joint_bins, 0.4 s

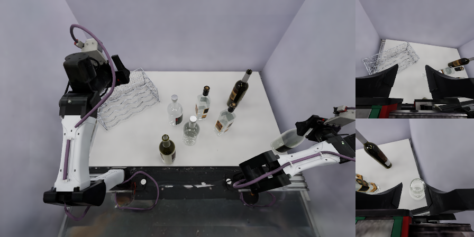R joints -75 60 59 -40 -56 -34, 193 -515 258, 91 -19 -37, -21 -98 -3, 64. L joints 0 68 89 -37 6 -12, 354 280 405, 95 -10 -28, -4 -98 21, 84. Camera -112 44 853, 50 -1 -87, -1 -100 0

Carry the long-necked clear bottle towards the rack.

134 129 122 139 133 134 192 128 128 128 128 128 128 255
